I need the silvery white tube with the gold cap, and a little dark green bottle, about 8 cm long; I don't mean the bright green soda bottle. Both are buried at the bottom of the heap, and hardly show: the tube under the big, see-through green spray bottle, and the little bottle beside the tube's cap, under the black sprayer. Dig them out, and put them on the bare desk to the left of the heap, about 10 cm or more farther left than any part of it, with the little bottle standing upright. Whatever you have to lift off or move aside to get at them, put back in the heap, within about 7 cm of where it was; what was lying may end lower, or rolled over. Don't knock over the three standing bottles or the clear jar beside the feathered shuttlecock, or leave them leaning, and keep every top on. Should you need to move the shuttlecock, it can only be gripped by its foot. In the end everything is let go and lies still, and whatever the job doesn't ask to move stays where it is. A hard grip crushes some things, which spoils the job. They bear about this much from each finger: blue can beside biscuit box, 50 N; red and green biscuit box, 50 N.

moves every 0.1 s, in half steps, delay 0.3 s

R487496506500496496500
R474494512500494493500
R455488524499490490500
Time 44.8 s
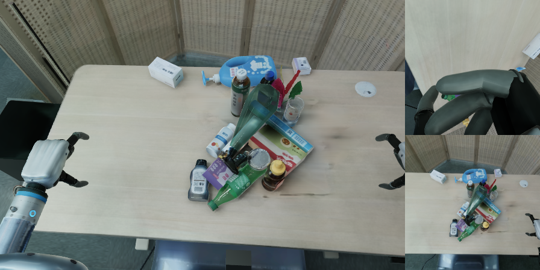C559 R596662320440573534503459591102e616585242 L411651325541584536499461592099e382577257

R443484531499486486500
R436482536501484487500
R437484534499484486500
R435484533499486486500
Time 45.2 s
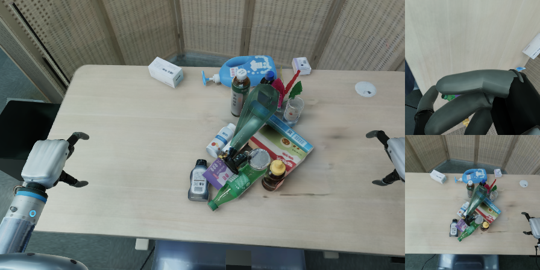C559 R588660324445578530492460591102e616584245 L411651325541584536499461592099e382577257

R435482533499486486500
R437486534499484486500
R435488533499484486500
R436494536499484486500
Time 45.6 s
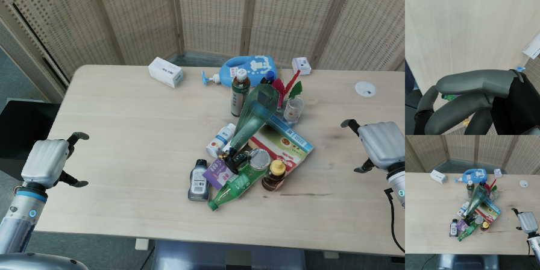C559 R576657331453585524478462590102e614583252 L411651325541584536499461592099e382577257

R436498538499482486500
R440502540499482483500
R440506543500482481500
R440510543500480481500
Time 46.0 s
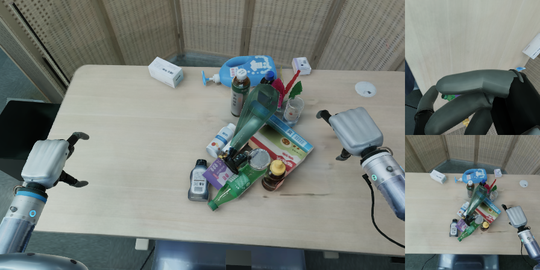C559 R564655338461590519462466586102e611583262 L411651325541584536499461592099e382577257

R440510543498480480500
R442510544499482478500
R442510544500482481500
R440512543498480480500
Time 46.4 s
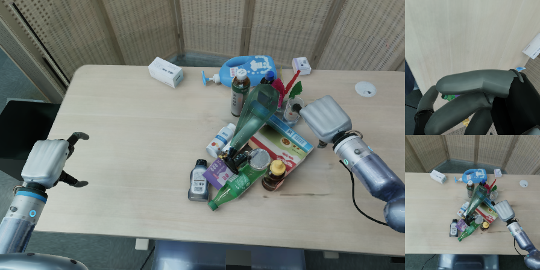C559 R552657347474595514446473580102e605582273 L411651325541584536499461592099e382577257

R442512544499480478500
R440512543498480480500
R443514543498480480500
R448518538500482481500
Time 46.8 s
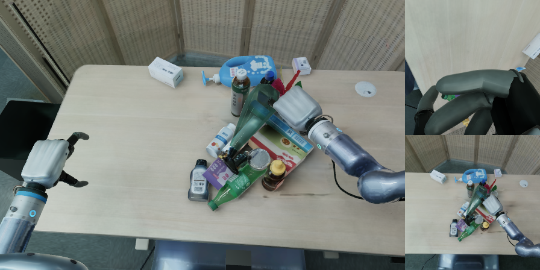C559 R541659357487598512432483572102e596580284 L411651325541584536499461592099e382577257

R450524535499484483500
R456534529498486485500
R463536526498488487500
R478526512500494493500
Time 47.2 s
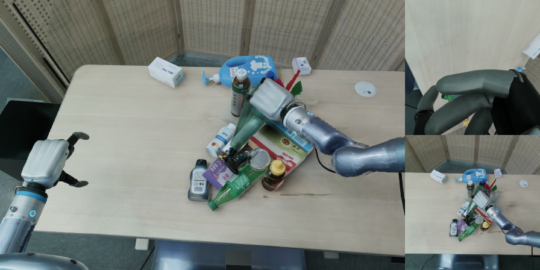C559 R531662365499599510422493562102e586580291 L411651325541584536499461592099e382577257

R483524508500496496500
R486530510
R486530508498496496500
R487524506
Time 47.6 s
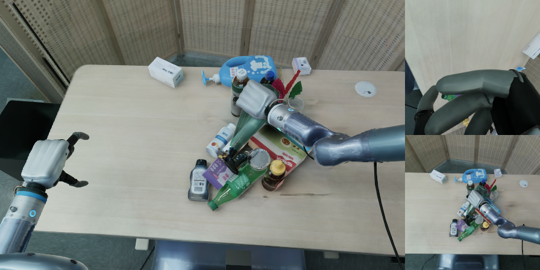C559 R526668370505599511419498558102e580584295 L411651325541584536499461592099e382577257

R493512503
R496512500
R496514502
R496516502501498498500
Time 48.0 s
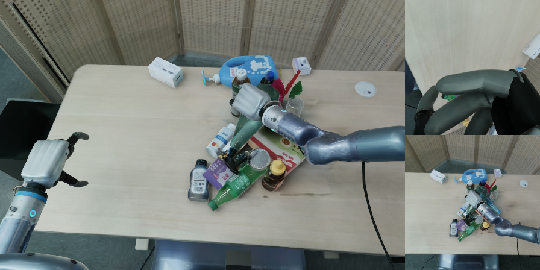C559 R523672371506599510418500557102e577587296 L411651325541584536499461592099e382577257

R497516501
R497516501
R497516501
R498510499
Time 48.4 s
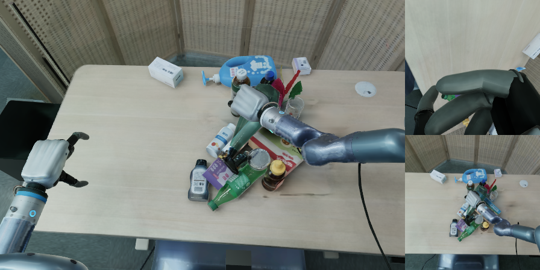C559 R523675372507599511417499556102e576590296 L411651325541584536499461592099e382577257

R499506497
hold
hold
hold
